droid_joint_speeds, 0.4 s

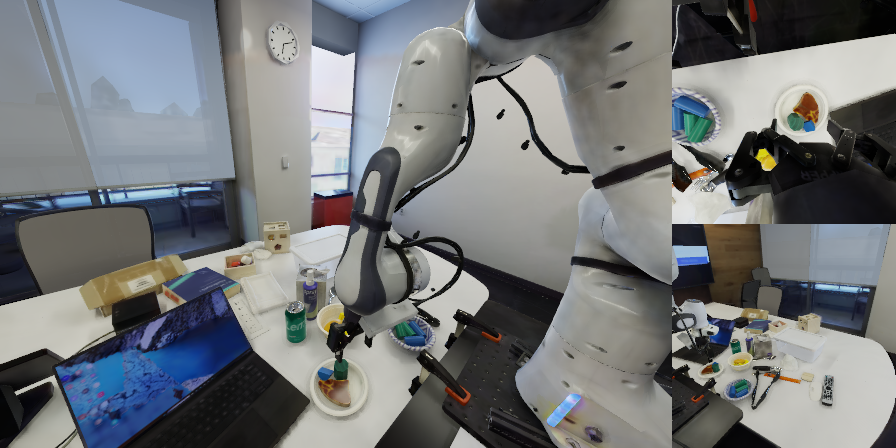R joints 19 28 8 -151 36 180 0, 357 152 117, -2 8 -100, 18 98 8, 88. Camera 87 492 612, 67 -65 -34, -69 -73 3

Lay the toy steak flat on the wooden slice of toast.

[0.06, 0.19, 0.01, 0.14, 0.02, 0.07, 0.06, 0.00]
